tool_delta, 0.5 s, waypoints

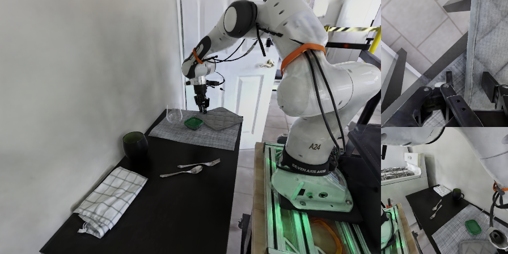R 54 539 1025, 10 98 -18, 49 -20 -85, 40. Camera 556, -2 54 84, 100 4 0

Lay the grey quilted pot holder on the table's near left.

R500505502499501502460
